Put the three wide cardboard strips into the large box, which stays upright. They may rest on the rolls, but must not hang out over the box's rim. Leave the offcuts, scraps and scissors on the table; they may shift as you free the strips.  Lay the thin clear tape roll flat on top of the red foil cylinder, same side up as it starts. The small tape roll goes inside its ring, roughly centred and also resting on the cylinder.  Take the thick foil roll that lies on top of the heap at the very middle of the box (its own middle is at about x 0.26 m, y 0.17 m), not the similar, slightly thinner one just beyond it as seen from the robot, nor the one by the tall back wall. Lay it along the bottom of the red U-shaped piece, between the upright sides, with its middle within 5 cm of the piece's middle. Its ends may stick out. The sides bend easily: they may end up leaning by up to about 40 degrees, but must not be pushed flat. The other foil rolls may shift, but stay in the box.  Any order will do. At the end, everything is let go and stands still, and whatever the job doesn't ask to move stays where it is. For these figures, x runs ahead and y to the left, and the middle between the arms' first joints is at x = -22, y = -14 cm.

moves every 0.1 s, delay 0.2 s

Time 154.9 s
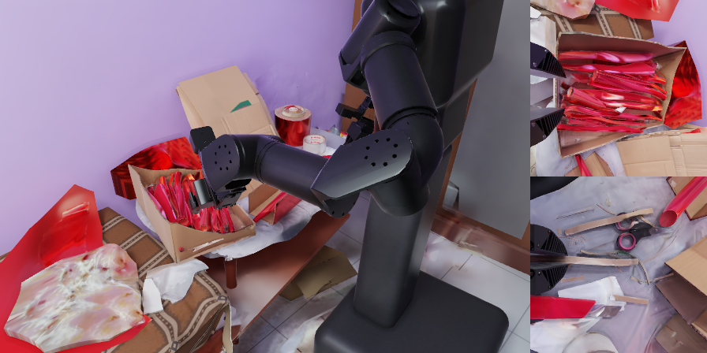C533 R565690566454588489481503598009e659587586 L464656457473577558590500543037e546582374

R460452479486510504492
R454457473485511505492
R452464470485511505492e484530487
R451475465486510504492e478540480
R451484463487510504492
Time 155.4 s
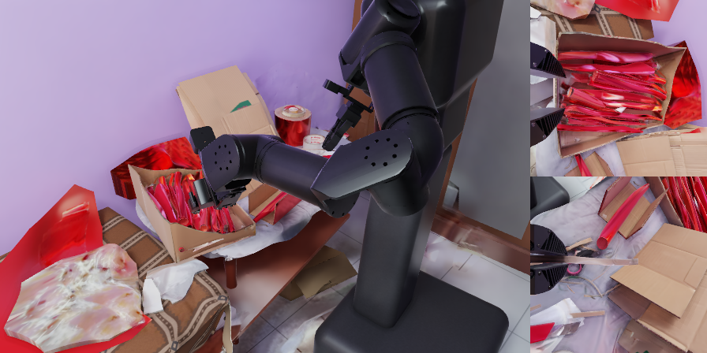C533 R546669553446581476498528596009e653592585 L464656457473577558590500543037e546582374

R451489460487510503492
R451491460487510503492
R451492458487509503492
R452493458487509503492
R450494460487509503492e467528459
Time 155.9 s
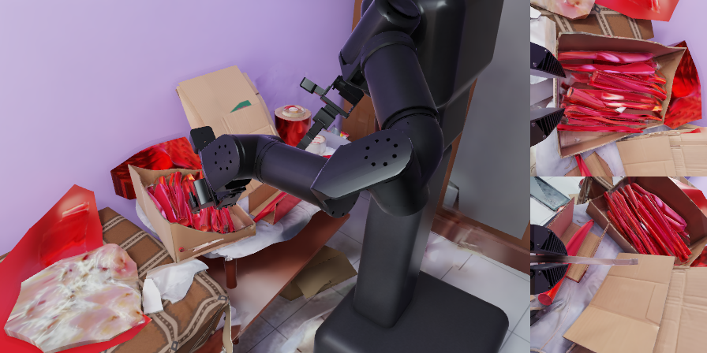C533 R521663532437571468512550586009e638610571 L464656457473577558590500543037e546582374

R450497461487509502492e466524456
R446501468487509502492
R444505473488509502492
R442510479490508502492
R441514482491507502492
